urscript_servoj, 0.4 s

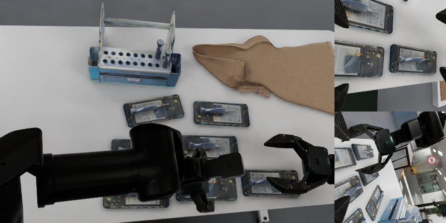R joints 9 -42 7 -96 -35 4 68, 345 -154 124, 17 97 -19, 94 -22 -27, 94. L joints -66 37 -96 -116 52 48 -4, 312 -52 32, 6 -54 -84, -100 -6 -3, 94. Camera 152 207 889, 38 -16 -91, -6 -99 15
servoj([0.1525, -0.7312, 0.1227, -1.6742, -0.6105, 0.0638, 1.1930]) # right
rq_move(0) # right
servoj([-1.1444, 0.6375, -1.6774, -2.0311, 0.9033, 0.8354, -0.0664]) # left
rq_move(0) # left

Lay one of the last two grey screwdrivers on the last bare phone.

servoj([0.1400, -0.7470, 0.1446, -1.6978, -0.5618, 0.0704, 1.1757]) # right
rq_move(1) # right
servoj([-1.0767, 0.7676, -1.5917, -2.0835, 0.9626, 0.7614, 0.0670]) # left
rq_move(160) # left
